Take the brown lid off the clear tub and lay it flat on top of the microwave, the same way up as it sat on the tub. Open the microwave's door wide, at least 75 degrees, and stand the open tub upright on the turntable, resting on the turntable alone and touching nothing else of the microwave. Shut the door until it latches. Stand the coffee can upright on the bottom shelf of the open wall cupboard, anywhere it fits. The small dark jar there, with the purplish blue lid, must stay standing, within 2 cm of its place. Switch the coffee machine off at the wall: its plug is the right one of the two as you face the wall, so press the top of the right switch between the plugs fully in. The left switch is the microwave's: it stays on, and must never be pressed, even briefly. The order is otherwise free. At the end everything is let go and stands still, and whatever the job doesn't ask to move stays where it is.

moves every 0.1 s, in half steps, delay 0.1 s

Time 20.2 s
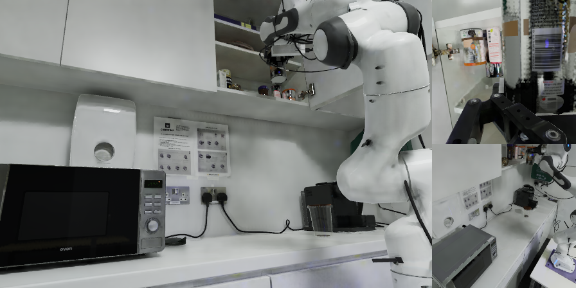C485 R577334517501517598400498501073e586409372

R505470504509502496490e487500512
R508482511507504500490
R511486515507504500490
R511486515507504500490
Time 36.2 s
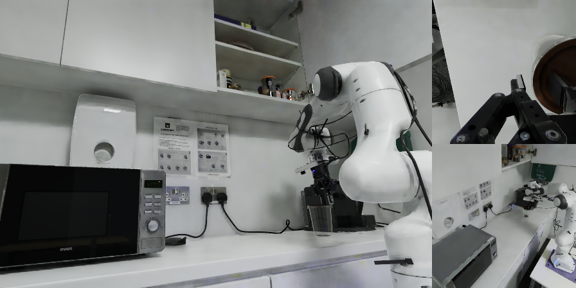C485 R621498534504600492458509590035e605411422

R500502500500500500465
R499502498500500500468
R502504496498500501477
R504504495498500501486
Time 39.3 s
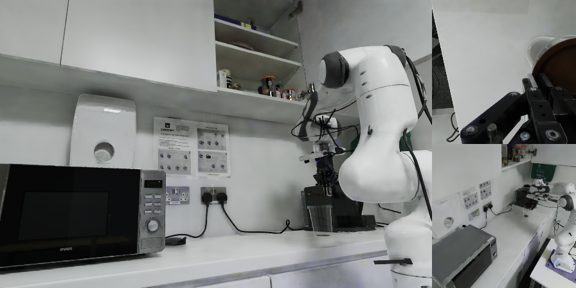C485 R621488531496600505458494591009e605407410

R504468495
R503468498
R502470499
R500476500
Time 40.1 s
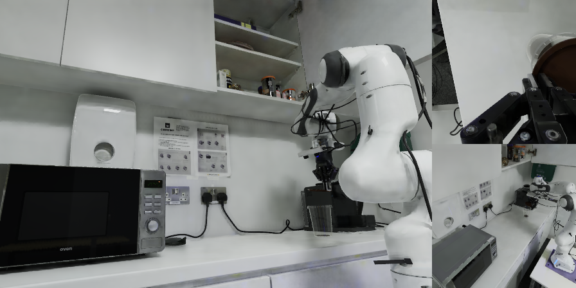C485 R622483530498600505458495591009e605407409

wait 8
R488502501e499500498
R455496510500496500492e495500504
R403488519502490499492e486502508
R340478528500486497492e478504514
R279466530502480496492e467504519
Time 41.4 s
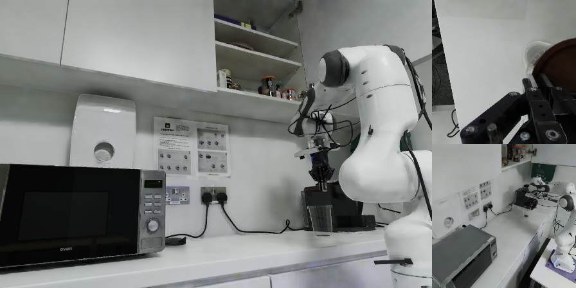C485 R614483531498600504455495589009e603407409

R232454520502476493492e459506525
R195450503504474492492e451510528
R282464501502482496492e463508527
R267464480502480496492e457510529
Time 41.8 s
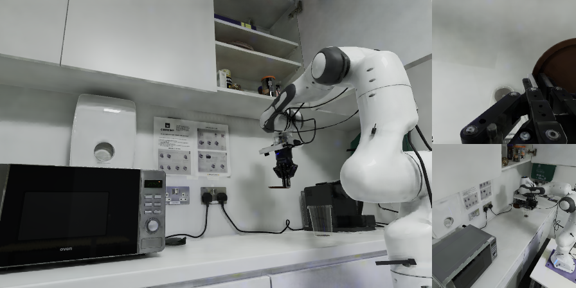C485 R578478532500600506446495584009e598407409

R241460452503478498492e447512526
R300468463503484498492e456512525
R261462427505480496492e444514519
R240458388505476496492e435514510
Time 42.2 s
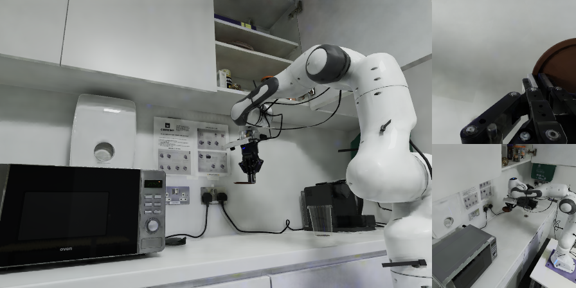C485 R540473524501600509436494577009e592408410

R303466414503482498492e447514512
R281462378504480499492e439514505
R279460347504480499492e436516497
R336470387504486499492e447514499
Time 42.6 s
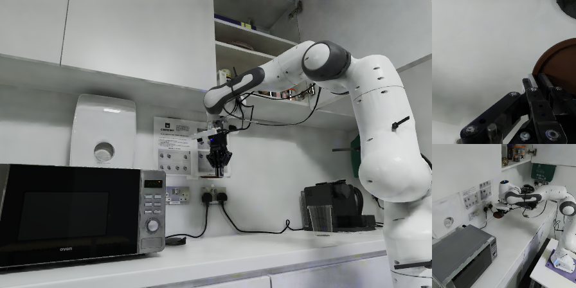C485 R501467502500599512427492568008e585409409

R329468358506484501492e442514493
R336466340506482501492e443516487
R336464317504482502492e441516481
R354466317504482502492e445516479
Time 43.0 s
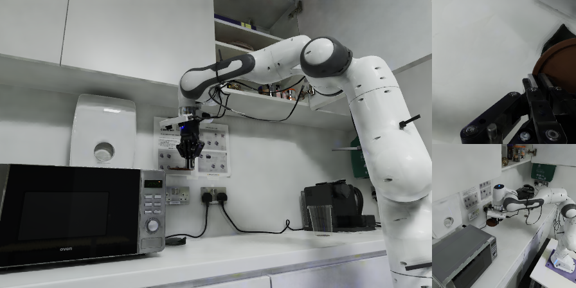C485 R478463480499599514422490561008e579410406

R386472348504486502492e453514483
R425480404501492502492e463512490
R458490459e473510500
R478494497
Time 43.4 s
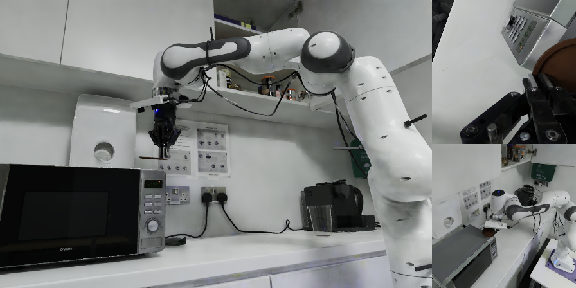C485 R459458451496599516417487554008e574411401

R485498511
R487498509
R489498508
R489498508
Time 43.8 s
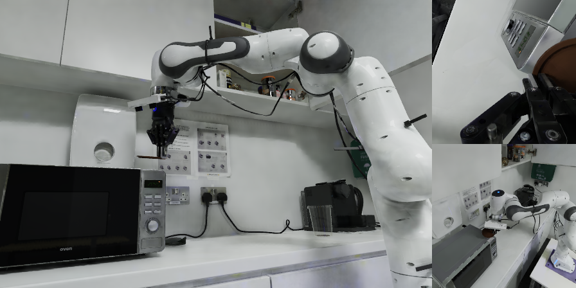C485 R458458451496599516417487554008e573411402

R489498505
R491500504
R494500502
hold
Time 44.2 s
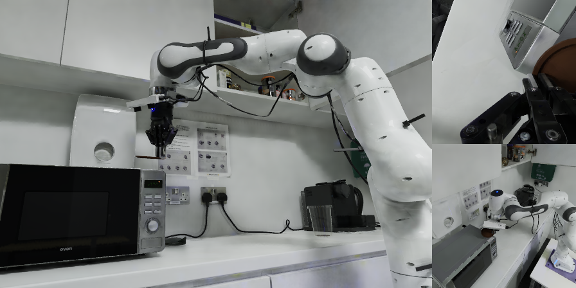C485 R457458452496599516417488555008e571412402

hold
hold
hold
hold
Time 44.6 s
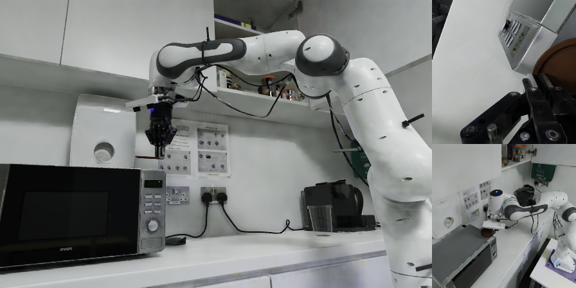C485 R456458452496599516417488555008e571412402

hold
hold
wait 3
R482514509486500495492
R461528521475500489492
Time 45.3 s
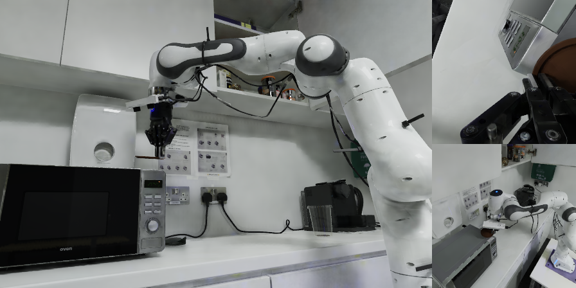C485 R457458452496599515417488554008e570413403

R445536533471500487492
R430544544471500487492
R436544535480500490492
R446538525488500494492
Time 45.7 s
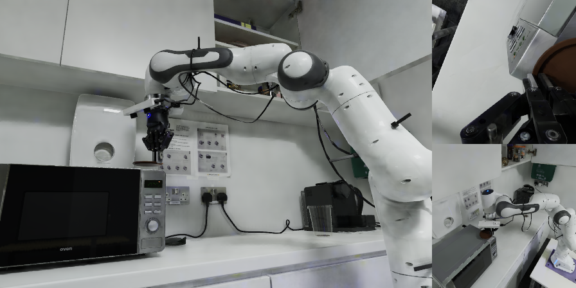C485 R453462455503600501416502555008e560419409

R462528513
R475518503
R484506499
R489506498
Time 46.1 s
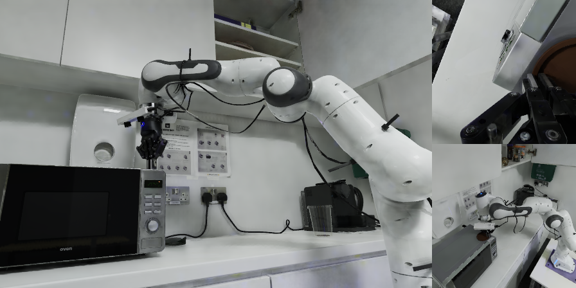C485 R449467457505600497416506554008e552427414

R490506500
R490506500
R490506500500500500514
R492506499500500500511
R493506498500500500511
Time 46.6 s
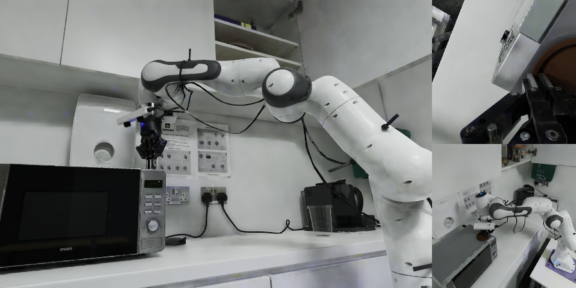C485 R448467457505600497416506554013e552427414

R496504498
R498504497
R498504497
R499504498
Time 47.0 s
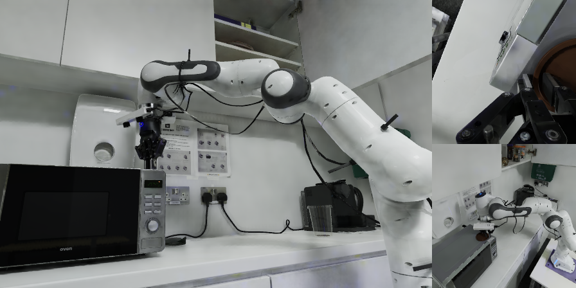C485 R448467457504600497416505554019e551428414

R500504497
R500504497
R500504497
R502504499
R502490499
R502476499
R510462490
R515448484
R513452488
R512460493
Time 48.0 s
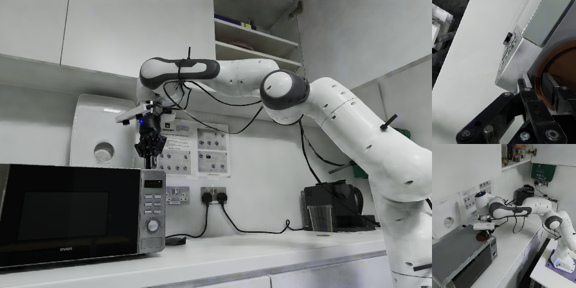C485 R449465455506600496416507553019e550428414

R509470498
R510476500
R508476501
R508476501
R508478501
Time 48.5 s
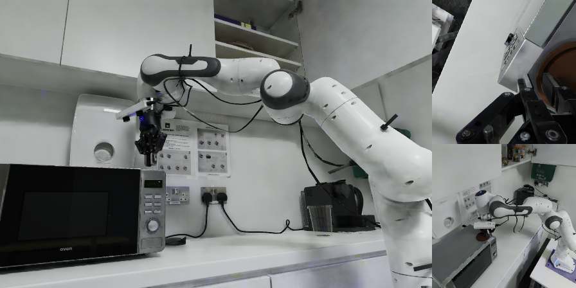C485 R449463454506600496416507553019e550428414

R508484501
R507492502
R505500504
R504506505
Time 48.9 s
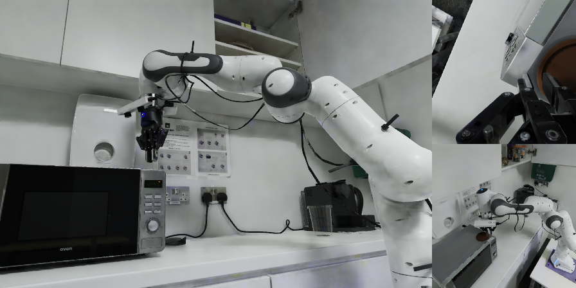C485 R449460454504600497416505554019e551427413

R502506503
R502506503
R501506502
R501504502
hold
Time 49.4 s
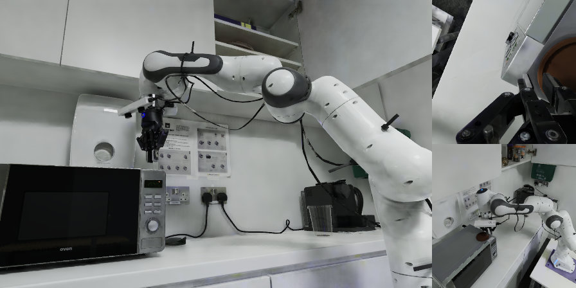C485 R450460454505600497416506555019e551427413

hold
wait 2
R511502487508486501500
R520506473517472500500
R531508458524460499493
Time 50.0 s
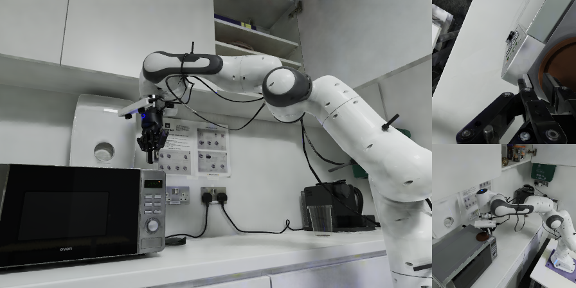C485 R450461454505600498415505553019e553426412

R540510446528454497493
R546510441528450497491
R551514445528448497500
R553518451528448497494
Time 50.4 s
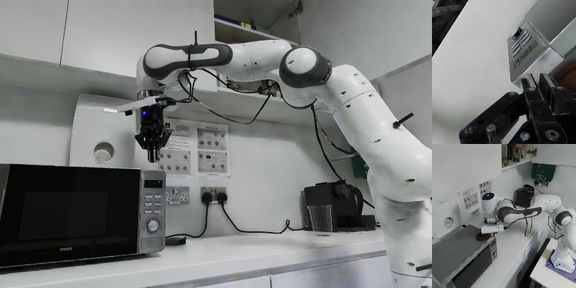C485 R453462447505599512406501535010e562417405

R551522455529448499500
R546528458529450499495
R543532461527450500500
R538542464528448502500
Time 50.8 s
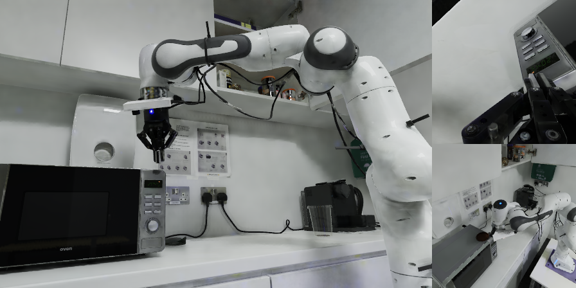C485 R459465441502596527401499511004e574410398

R532550469528448504500
R525568477526448505500
R519580481526448508500
R515560489518462507490
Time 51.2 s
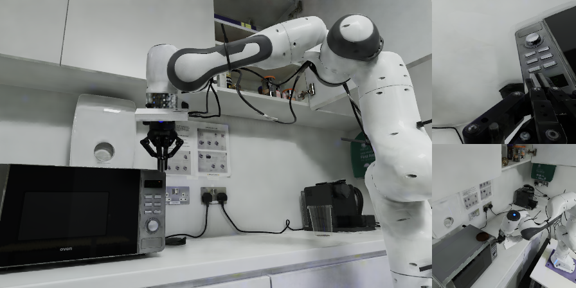C485 R462471436495592539400498490003e585407393

R508564494515464507497
R500564497516464508498
R494560499516466508500
R496570501516464508500
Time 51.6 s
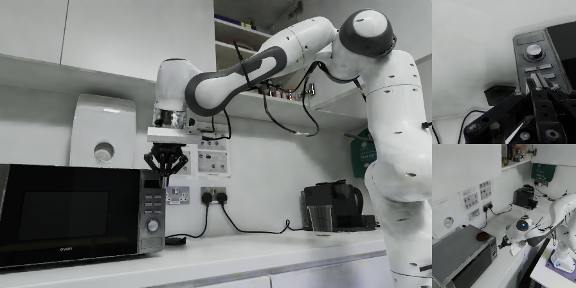C485 R463485435483587546405497470000e591406391

R492574503517464510500
R494566505514468509500
R494570505514468512500
R490572503514466512500
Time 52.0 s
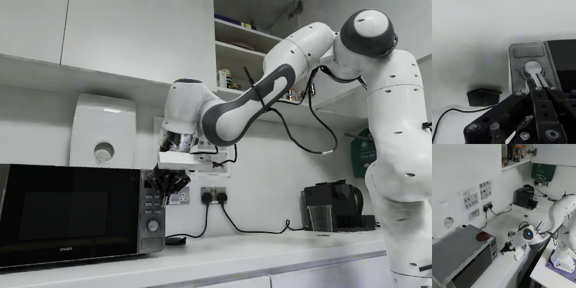C485 R463496434473583549411498455000e592406391

R488564504514470512500
R485572503513470511500
R480578503513468511500
R477572502510470510500
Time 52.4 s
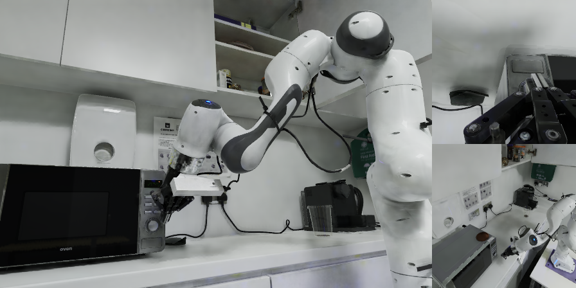C485 R464508434460576551421499439000e590406393

R473576510510472510500
R467572516509472508500
R466552515506480508500
R457534529500486507500
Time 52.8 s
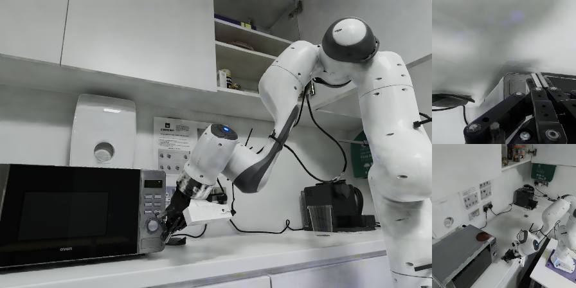C485 R464520435450571550431502428000e584407396

R448516538499492506500
R448506541496494505500
R451502541498496504500
R453500537
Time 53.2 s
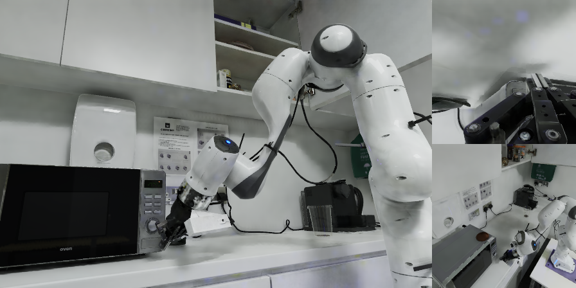C485 R462524439448570549433502425000e579409399

R455498533
R459498525
R462496526
R463496524
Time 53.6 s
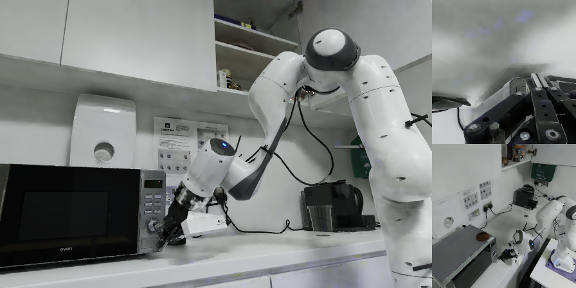C485 R460524442447570549433502426000e577409401

R463496527
R464496529
R468496524
R469496518
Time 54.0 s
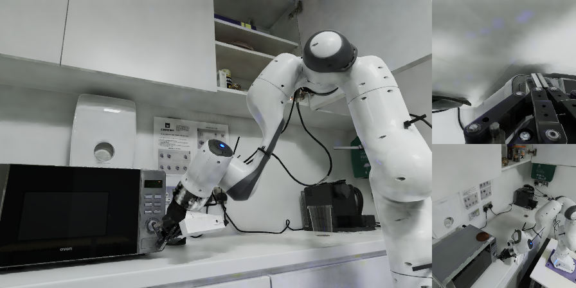C485 R458524444447570549433501426000e576410402

R471496514
R471496511
R473496510
R474496512
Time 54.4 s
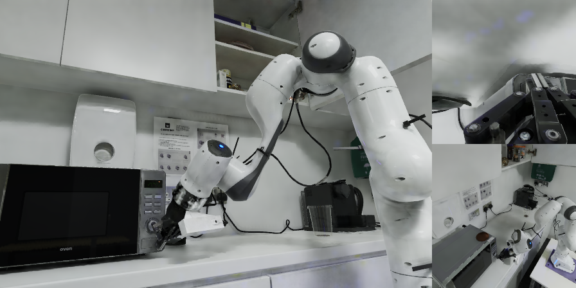C485 R458524445447570549433501426000e575410402

R477496512
R482498513
R488498511
R492496513
